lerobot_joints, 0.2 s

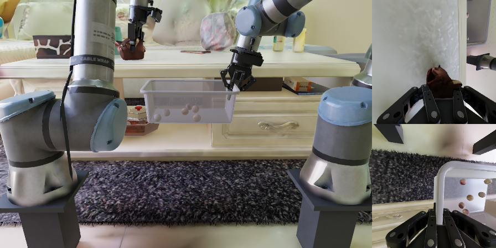R joints -50 -80 -131 -49 101 -141, 362 -156 -107, 0 24 -97, -2 97 24, 12. L joints -93 -114 -64 -106 97 95, 590 218 38, -25 13 -96, -95 14 27, 49. Camera -559 3 121, 94 0 -34, 0 -100 -1
{"right_j1.pos": -50.0, "right_j2.pos": -80.4, "right_j3.pos": -131.2, "right_j4.pos": -49.4, "right_j5.pos": 100.6, "right_j6.pos": -140.7, "right_grip.pos": 13, "left_j1.pos": -92.9, "left_j2.pos": -114.3, "left_j3.pos": -64.1, "left_j4.pos": -106.4, "left_j5.pos": 96.6, "left_j6.pos": 95.0, "left_grip.pos": 56}

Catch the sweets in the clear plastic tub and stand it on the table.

{"right_j1.pos": -48.7, "right_j2.pos": -78.6, "right_j3.pos": -132.6, "right_j4.pos": -49.6, "right_j5.pos": 100.4, "right_j6.pos": -139.4, "right_grip.pos": 0, "left_j1.pos": -93.0, "left_j2.pos": -114.7, "left_j3.pos": -64.0, "left_j4.pos": -106.4, "left_j5.pos": 97.0, "left_j6.pos": 95.2, "left_grip.pos": 100}
